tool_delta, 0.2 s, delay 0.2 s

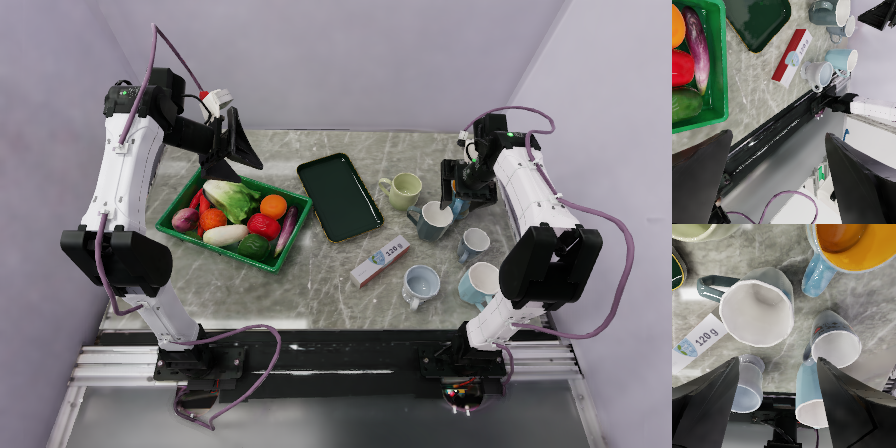R 319 686 476, -5 95 29, 100 6 0, 74. L -179 547 462, 72 65 23, 69 -70 -16, 88. Camera 863, 2 86 51, 100 -2 0

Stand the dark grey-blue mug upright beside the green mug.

R513526453494509497514 L500500500500500500500
